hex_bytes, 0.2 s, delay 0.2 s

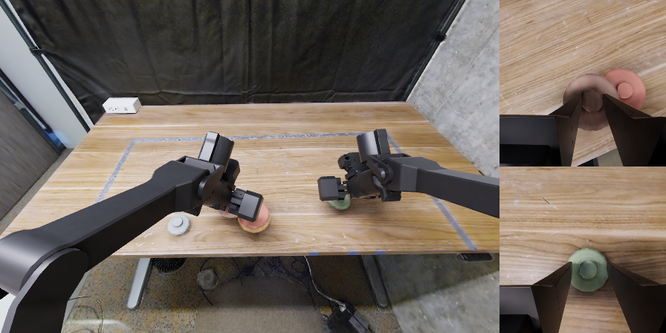R 266 496 370, -3 87 49, 100 0 5, 42. L -55 459 316, 19 86 46, 93 -1 -38, 23. Camera 547, -1 72 69, 100 1 0

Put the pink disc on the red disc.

80080080080080080080A8829C98577A38098B5E49
